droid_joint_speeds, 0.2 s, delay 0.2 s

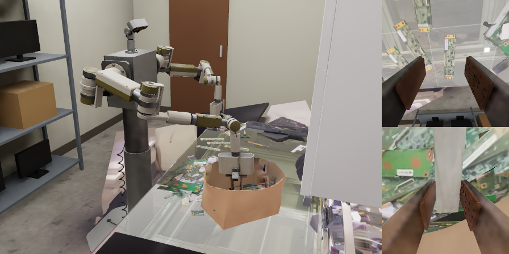R joints -13 72 -52 -100 -75 -62, 665 -302 104, 8 0 -100, -99 -12 -8, 30. L joints 15 37 -118 -78 84 -60, 383 331 145, -2 0 -100, -8 -100 0, 50. Camera 950 -1676 906, -32 88 -34, 94 34 0

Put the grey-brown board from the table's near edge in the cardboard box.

[0.00, 0.03, 0.06, 0.01, 0.00, -0.03, 0.80, 0.00, 0.00, 0.00, 0.00, 0.00, 0.00, 0.40]
